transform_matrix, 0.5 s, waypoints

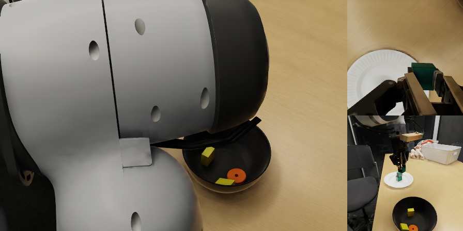R 510 -36 156, 2 -11 -99, -100 1 -2, 32. Camera -187 2 856, 63 -13 -77, -20 -98 0
matrix: -0.016 -1.000 0.018 0.510 -0.994 0.014 -0.109 -0.036 0.108 -0.019 -0.994 0.156; gripper: 0.032

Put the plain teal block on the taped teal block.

matrix: -0.196 -0.980 -0.022 0.563 -0.976 0.197 -0.095 0.025 0.098 0.003 -0.995 0.141; gripper: 0.000
